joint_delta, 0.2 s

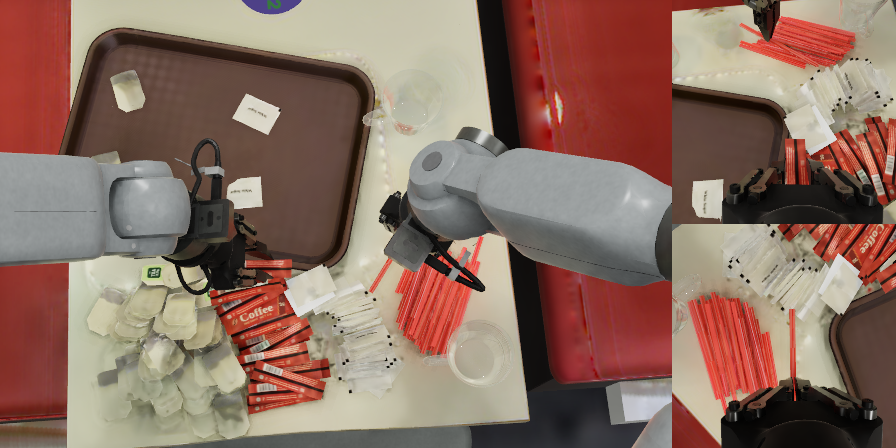R joints 56 64 -116 105 17 0 -39, 435 -96 79, 8 10 -99, 45 88 13, 5. L joints 125 59 -59 -110 -76 15 13, 383 75 80, 5 -41 -91, -100 -8 -2, 25. Camera 115 -34 1260, 27 2 -96, 8 -100 0

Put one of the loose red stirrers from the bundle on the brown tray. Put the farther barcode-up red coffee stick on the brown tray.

R472509532477501474503495 L514493501565530473555493
